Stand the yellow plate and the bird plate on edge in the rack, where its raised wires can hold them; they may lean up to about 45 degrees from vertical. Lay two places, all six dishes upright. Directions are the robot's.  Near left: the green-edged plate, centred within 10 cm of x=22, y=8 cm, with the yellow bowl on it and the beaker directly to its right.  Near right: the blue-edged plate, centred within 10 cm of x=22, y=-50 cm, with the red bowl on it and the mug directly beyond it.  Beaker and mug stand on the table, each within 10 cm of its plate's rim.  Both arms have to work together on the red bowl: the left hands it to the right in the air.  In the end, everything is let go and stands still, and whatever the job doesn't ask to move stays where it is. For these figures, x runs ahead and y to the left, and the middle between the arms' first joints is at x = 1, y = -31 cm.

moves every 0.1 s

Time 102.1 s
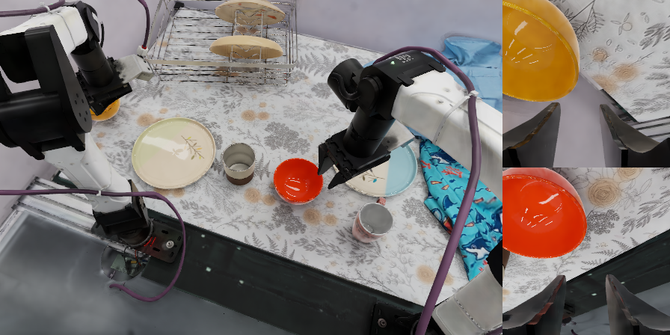C560 R536637325500600500546501411030 L405649380491598516551519416031

R502496500
R501498500
hold
R501502500
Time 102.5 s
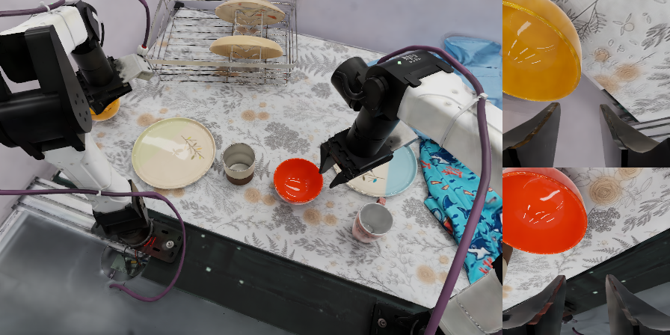C560 R537636325499600502546502411030 L405649380491598517551519416031

R501502501
R501502501
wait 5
R508499494500502500500 L497507507502500500500
R516497488500505500500 L494513515505500501500
R537494469501511501500 L493525514503500501500
R553488454504516502500 L493536508500499500500
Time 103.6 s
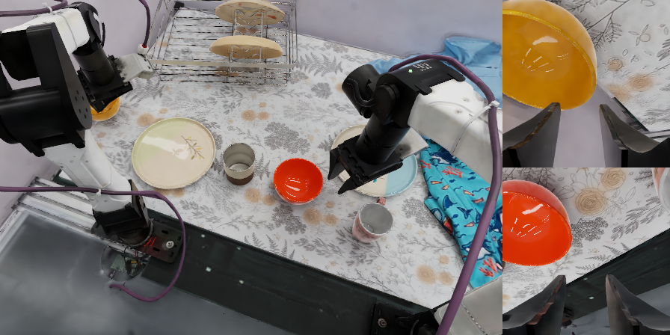C560 R544638320500600501541501409030 L404652384490597520550522416031

R557493444507519502500 L495535501497499499500
R552501445508520502500 L497529498497499499500
R534513457505515501500 L497517499499500500483
R522520470501511501500 L497510498500500500483
